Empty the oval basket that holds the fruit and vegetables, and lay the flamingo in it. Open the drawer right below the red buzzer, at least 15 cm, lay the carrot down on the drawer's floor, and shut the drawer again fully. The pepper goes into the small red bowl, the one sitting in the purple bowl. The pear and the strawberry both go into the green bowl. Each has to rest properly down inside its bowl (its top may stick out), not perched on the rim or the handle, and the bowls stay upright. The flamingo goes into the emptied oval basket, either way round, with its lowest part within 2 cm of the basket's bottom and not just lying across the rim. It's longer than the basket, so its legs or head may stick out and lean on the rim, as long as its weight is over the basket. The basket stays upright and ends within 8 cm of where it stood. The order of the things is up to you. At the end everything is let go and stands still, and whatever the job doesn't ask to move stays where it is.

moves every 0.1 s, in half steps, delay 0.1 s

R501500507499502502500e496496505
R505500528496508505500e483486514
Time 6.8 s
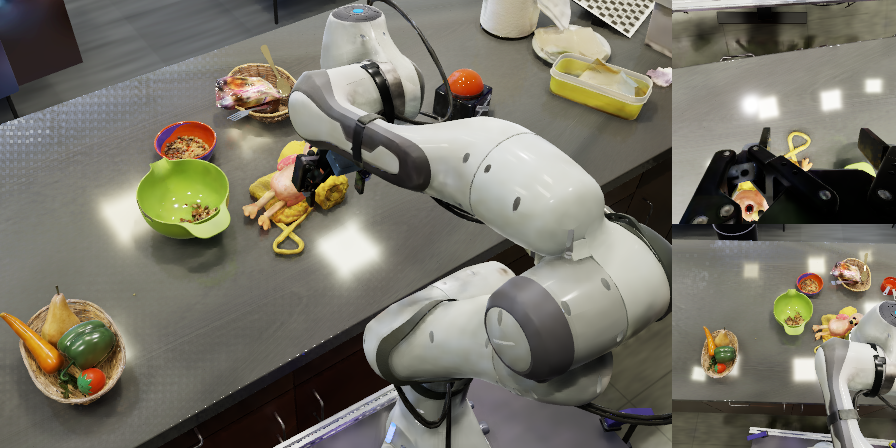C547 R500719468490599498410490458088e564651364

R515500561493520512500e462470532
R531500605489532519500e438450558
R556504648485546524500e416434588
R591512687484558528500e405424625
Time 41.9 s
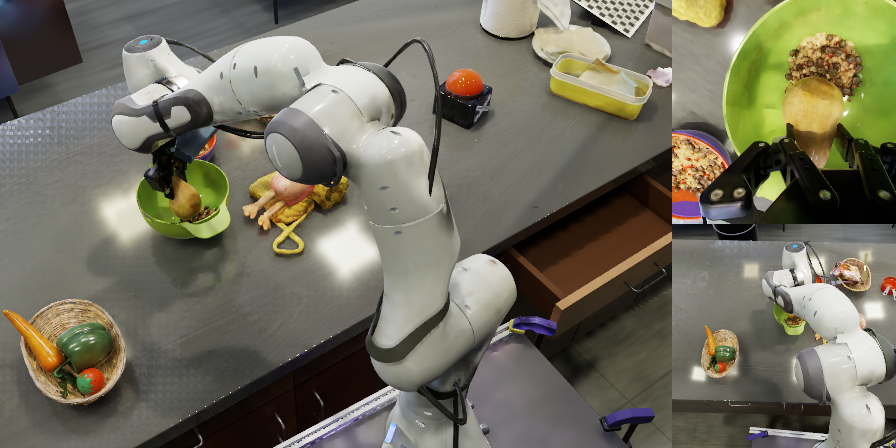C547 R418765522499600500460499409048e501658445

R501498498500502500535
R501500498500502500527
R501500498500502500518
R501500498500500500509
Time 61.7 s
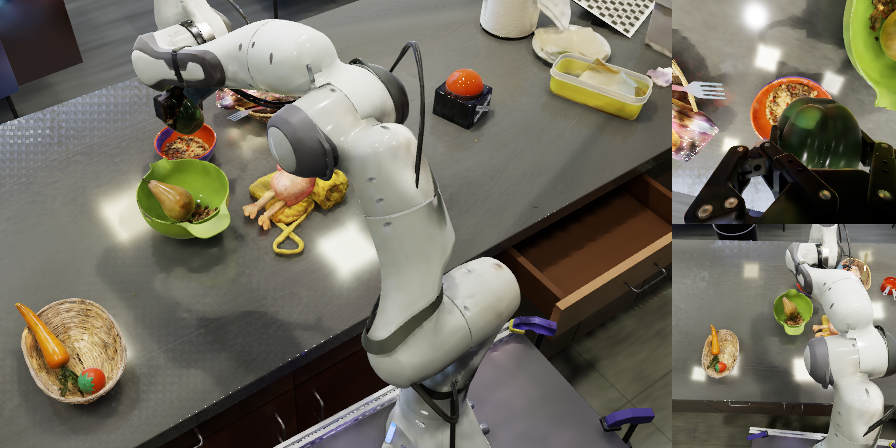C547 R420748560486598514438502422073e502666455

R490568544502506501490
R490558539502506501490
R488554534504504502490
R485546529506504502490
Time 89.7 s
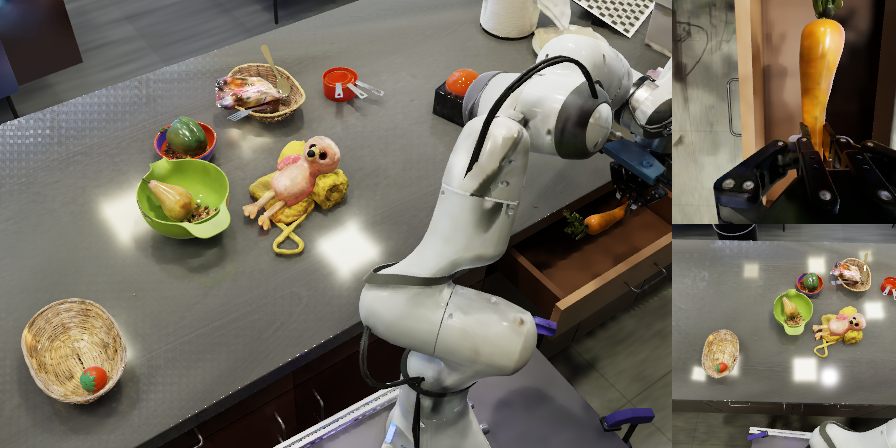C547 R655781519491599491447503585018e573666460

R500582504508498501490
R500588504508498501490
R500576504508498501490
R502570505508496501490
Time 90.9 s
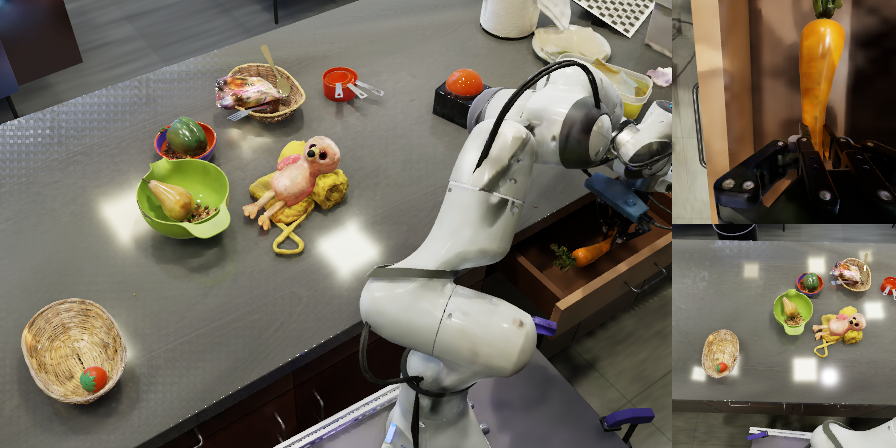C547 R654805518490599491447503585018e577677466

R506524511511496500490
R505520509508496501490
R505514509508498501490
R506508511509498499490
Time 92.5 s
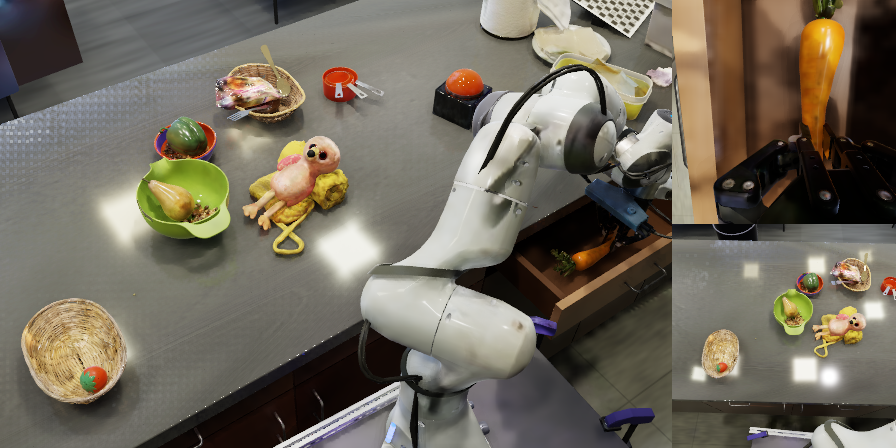C547 R655809520490599495445499584018e579679465

R496496498
R496494498
R496494498
R498496499
hold
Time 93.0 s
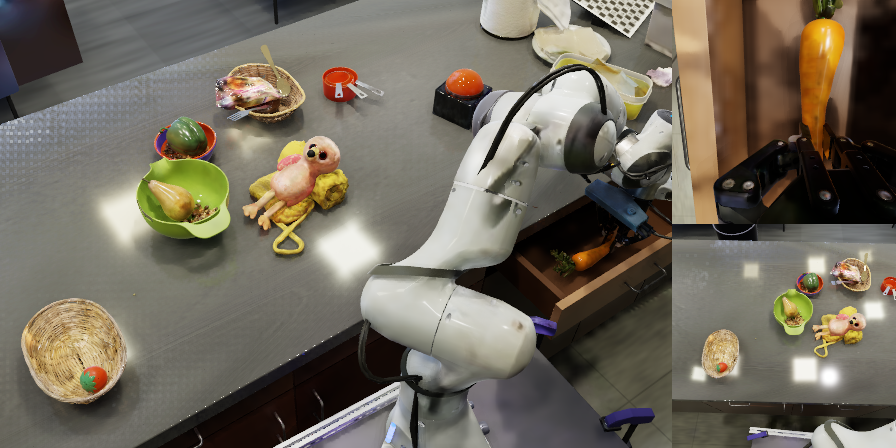C547 R655809519490599495445499584018e579678465

hold
hold
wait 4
R503500499500500500522
R503500499500500500522
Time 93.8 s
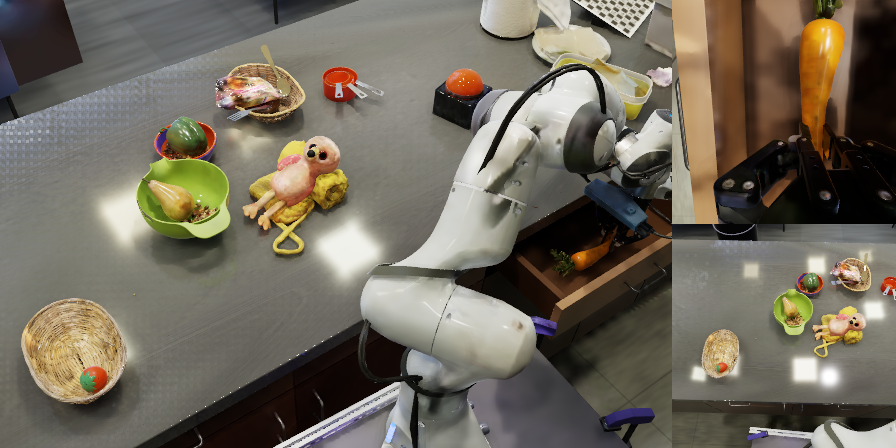C547 R655809520490599495445499584018e579678465

R503500499500500500522
R503500499500500500514
R502500501500500500505
hold
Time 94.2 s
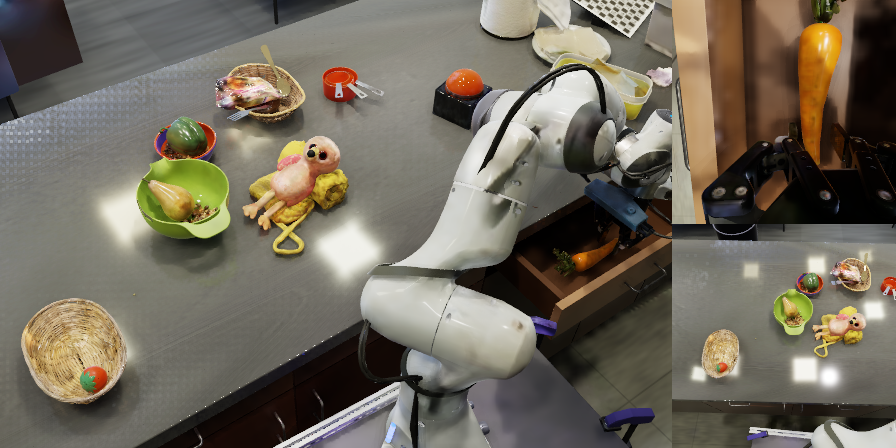C547 R655809520490599495445499584040e579678465

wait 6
R500482500
R500464500
R500426500
R497394497
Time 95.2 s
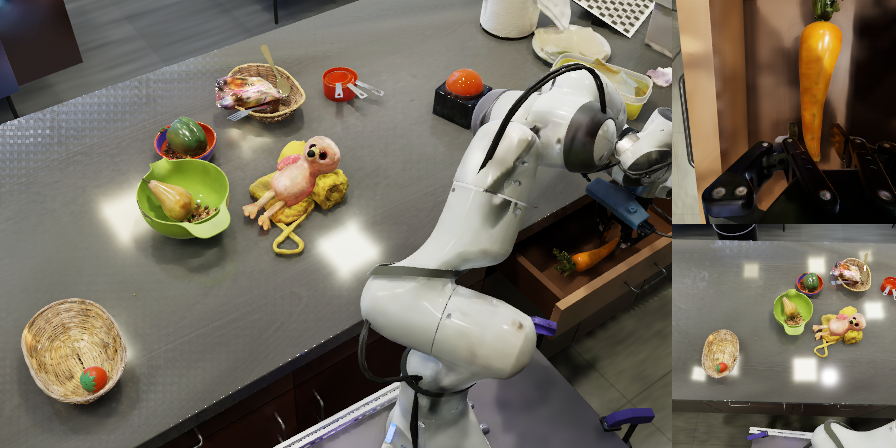C547 R656807520491600496445499584040e578677465

R502378475501500498500
R510374452503500497500
R516406422504500495500
R519440406503500497500
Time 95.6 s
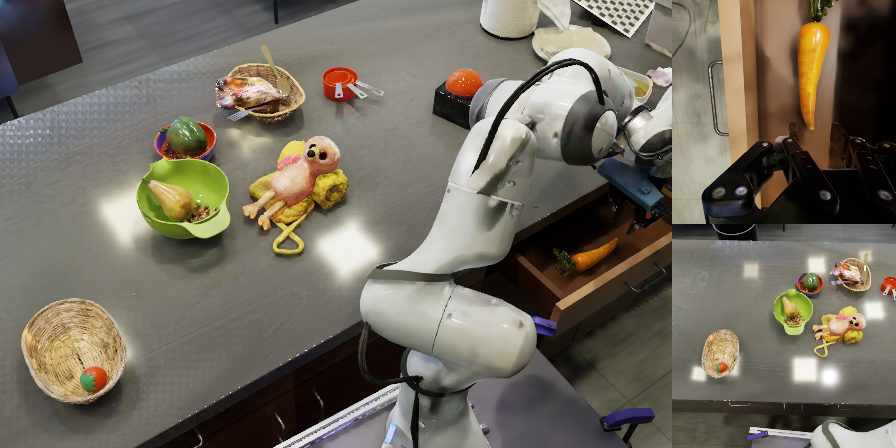C547 R660791519494600500446497584040e576669460

R516468407502498496500
R510488432
R509496445502498496500
R508498456
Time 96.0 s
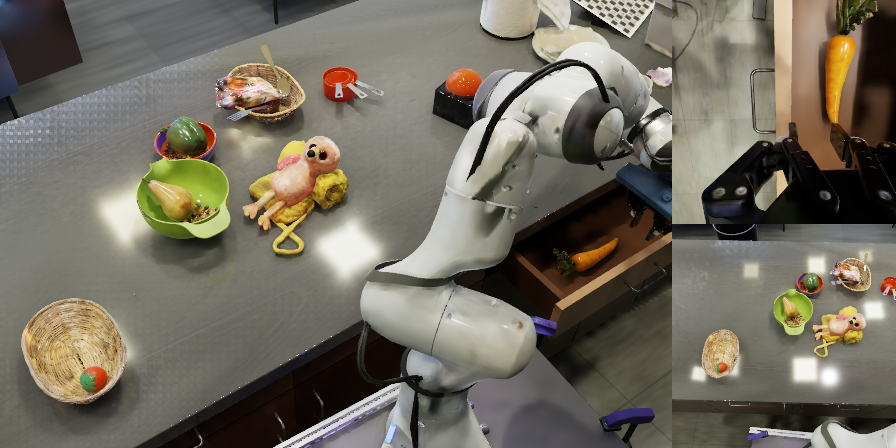C547 R663785508495600502446496584040e575662454

R511496459502498496500
R510494461
R511492465502498496500
R506492470
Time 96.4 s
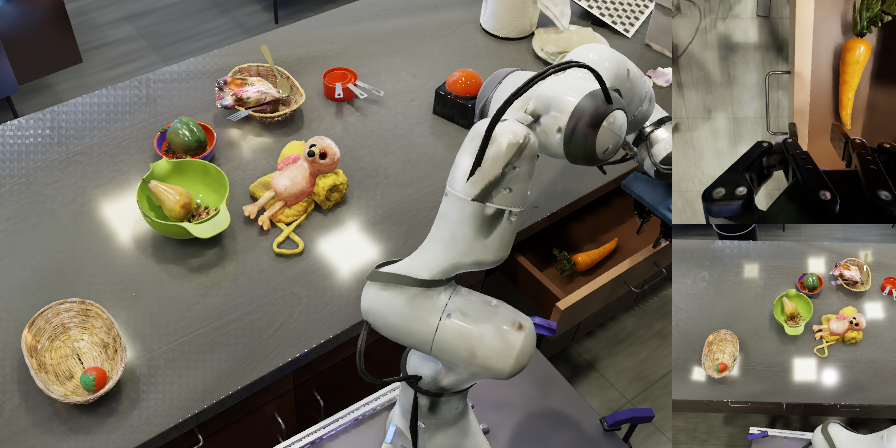C547 R666785503497600503446496584040e575661452

R505492474
R504494476502498496500
R506494476
R505494478
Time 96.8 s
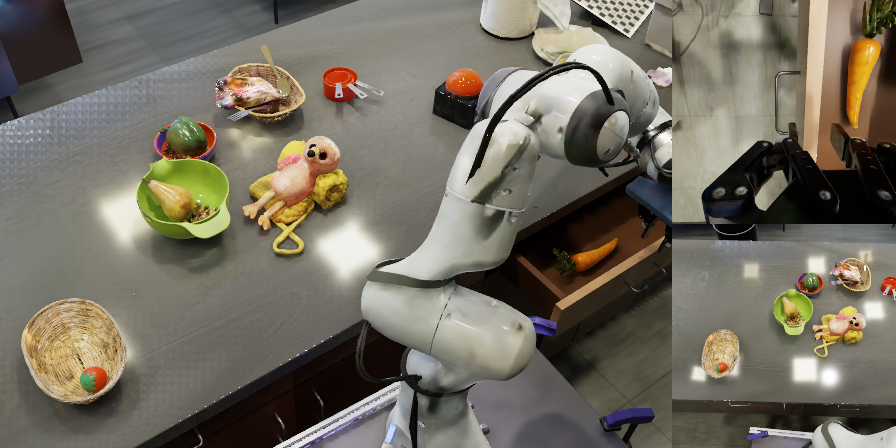C547 R667784500498600504446496584040e575660451

R501496483
R498496488
R497496492
R499496493
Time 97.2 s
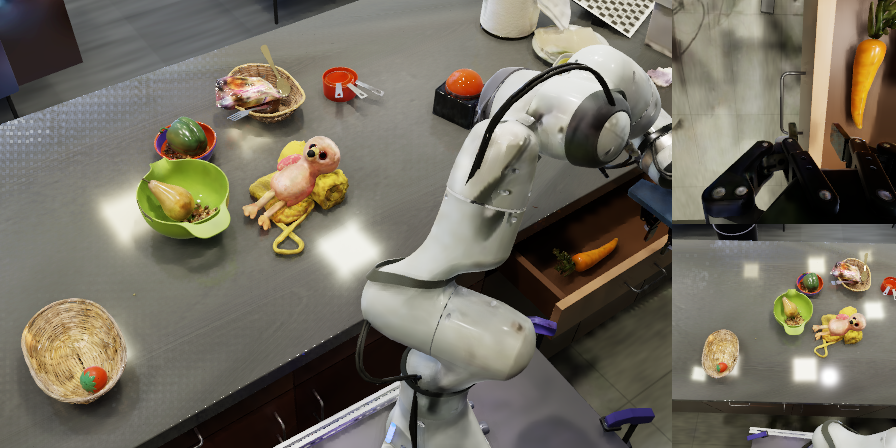C547 R668784499498600504446496584040e575659450

R499496493
R499496493
R498498495
hold
hold
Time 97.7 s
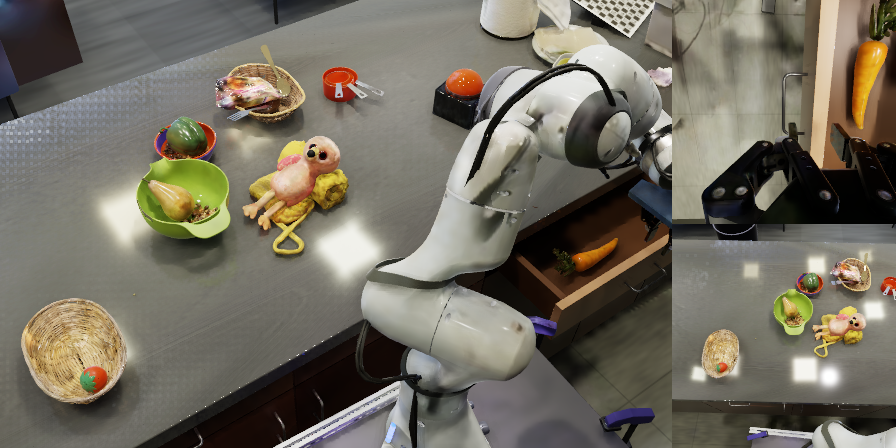C547 R668784498499600504445496584040e575659450

hold
hold
hold
hold
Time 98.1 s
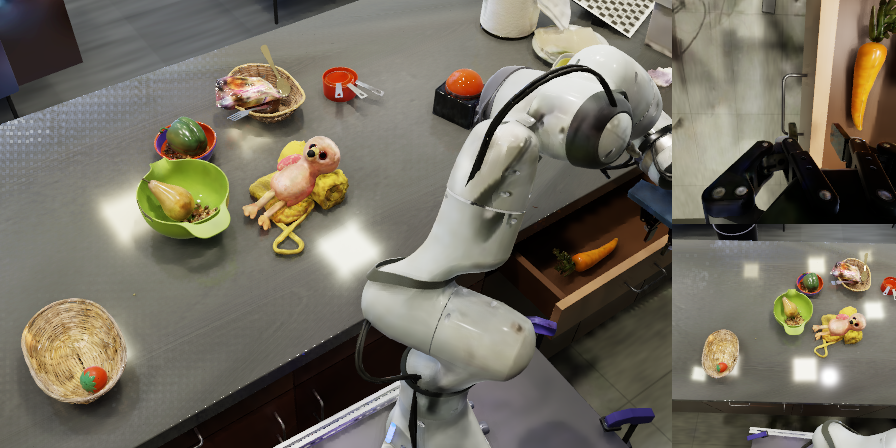C547 R667784498499600504445496583040e575658449

R513508484500502500460
R523516466498502499460
R535534450498502499464
R541552439496500498473
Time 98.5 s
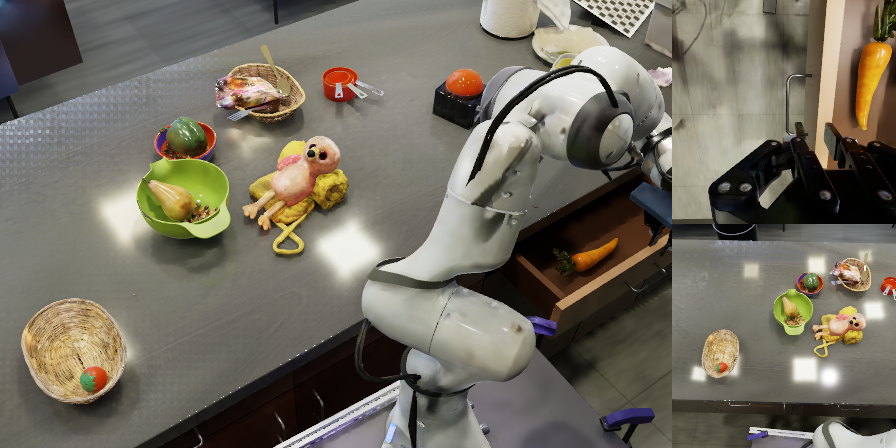C547 R669784495499600504446496584022e576659449

R542562442494498498482
R534582460498498499491
R526598481504498502500
R518602495507500503500
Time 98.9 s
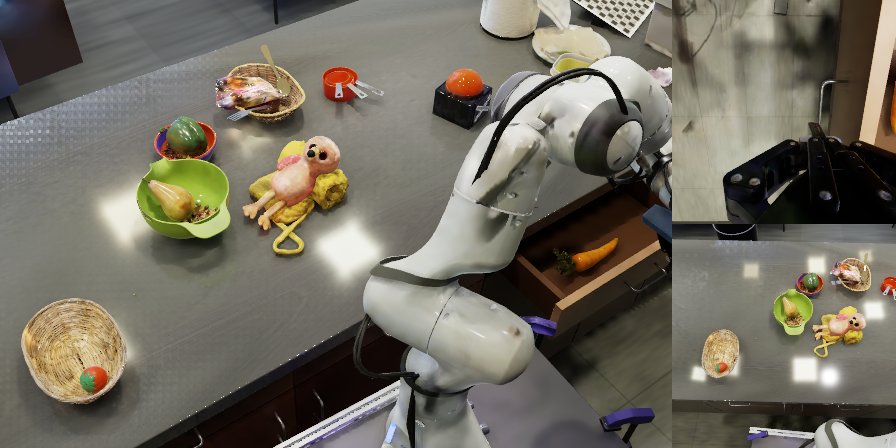C547 R673791486499600502446498584000e580661448

R505602518514500508500
R495598537519500512500
R494580545520500513500
R488556564525500513500
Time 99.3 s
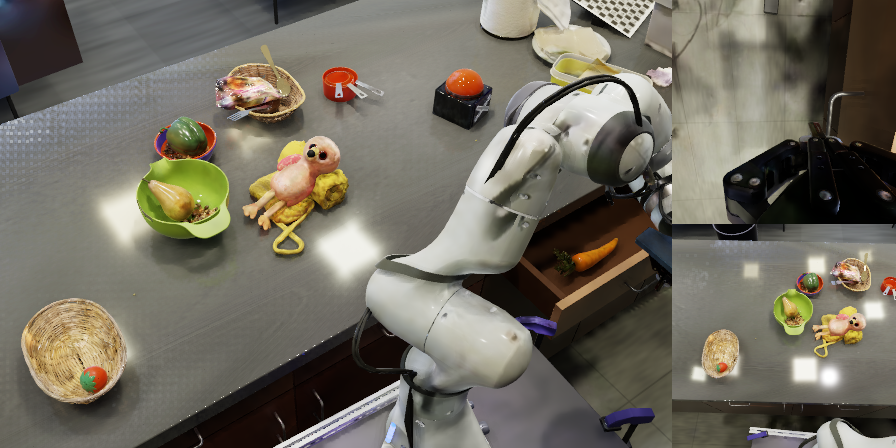C547 R671804487495600508446490584000e586666449

R480534576527500514500
R467524591530500517500
R454520602531500520500
R447520608532498522500
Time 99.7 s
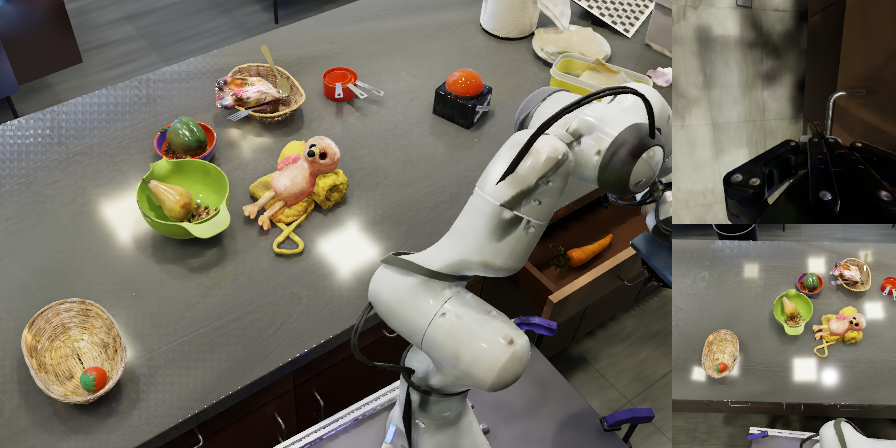C547 R668808494490597520447478582000e589669448

R447518603531498524500
R447518603531498524500
R448518600533500525500
R452518597531500524500
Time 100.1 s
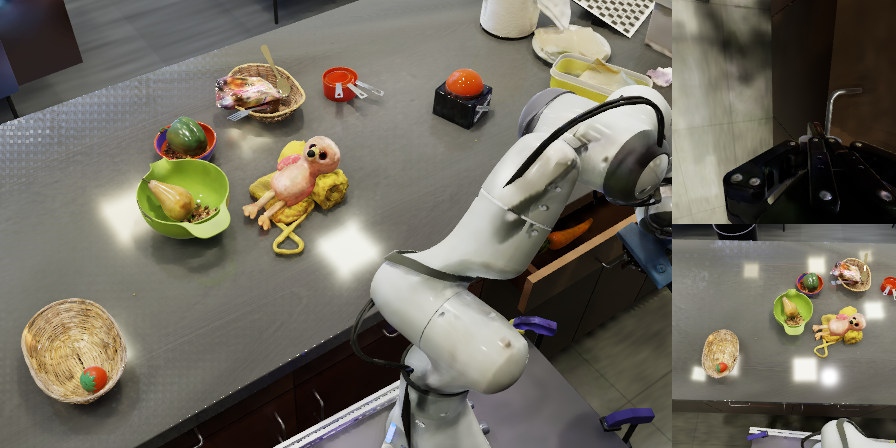C547 R659809508481593533450462578000e591670447

R452518597533500525500
R450518596533498525500
R453518593532498522500
R466518574524498519500
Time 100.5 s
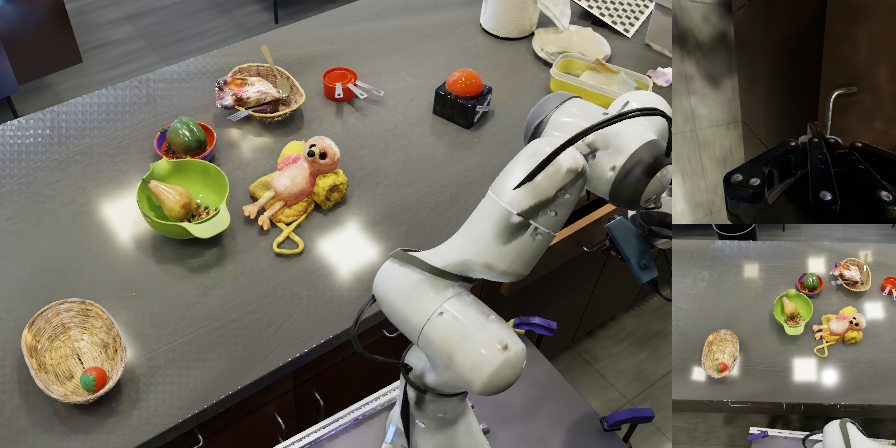C547 R651809519473585545454447571000e593672447

R471518566518500514500
R477516558513500510500
R479516554511500509500
R480514550509500508500
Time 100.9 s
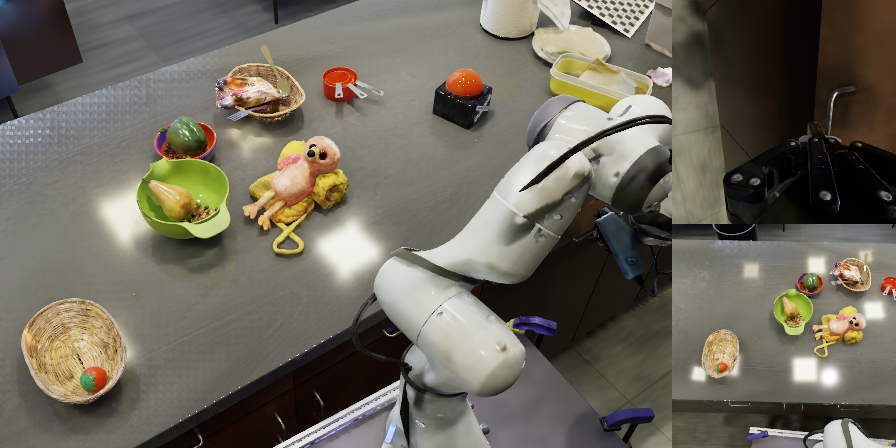C547 R647810527468580551456440567000e595674447

R483514545509500508500
R486516542508500508500
R488516538508500506500
R488516538508502506500
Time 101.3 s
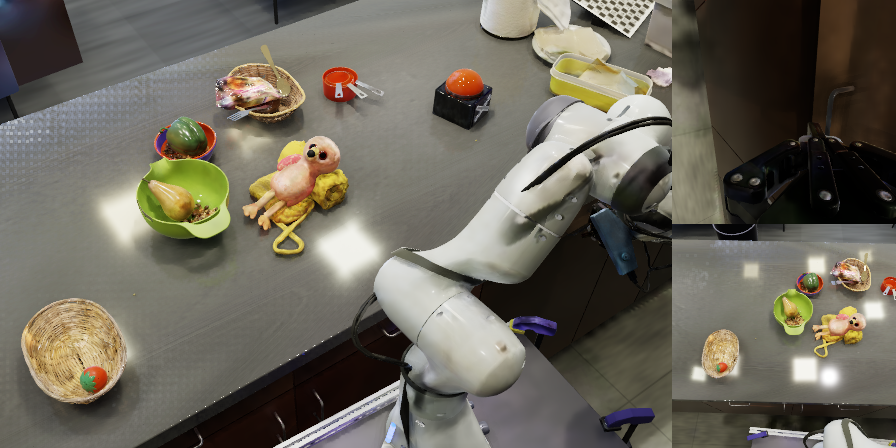C547 R644809531467579552457438566000e595675448

R488516538508502506500
R489516536507500505500
R493516532505500504500
R494516528505500504500
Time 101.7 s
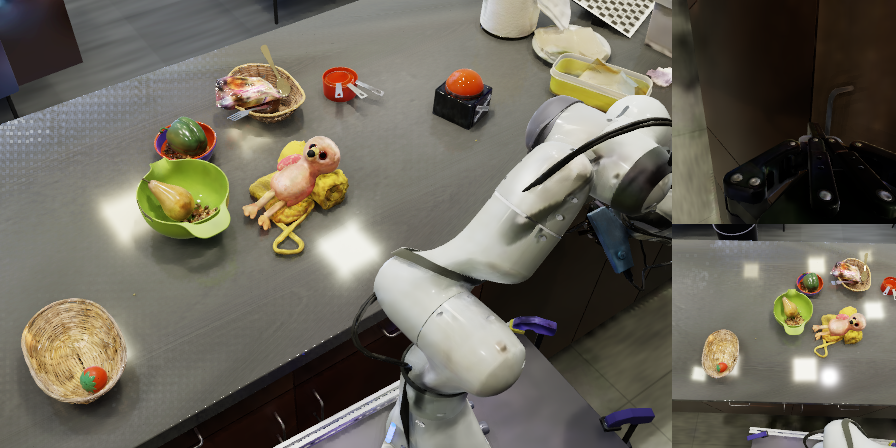C547 R643809533466578553458437565000e595676448

R494516528505500504500
R494516528505500504500
R494516528505500504500
R493514527505500504500
R492512525
